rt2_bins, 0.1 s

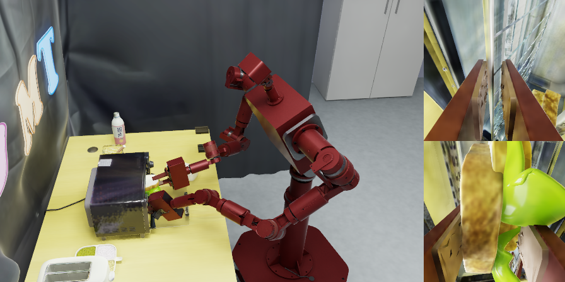R 660 -154 132, 99 -2 -15, -15 0 -99, 29. L 733 -34 84, 67 -54 -51, 53 -14 84, 9. Base. Camera 945 1296 1346, -29 -77 -56, -94 35 0

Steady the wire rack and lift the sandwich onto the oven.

0 121 128 128 128 128 128 255 128 128 128 128 128 128 248 128 128 128
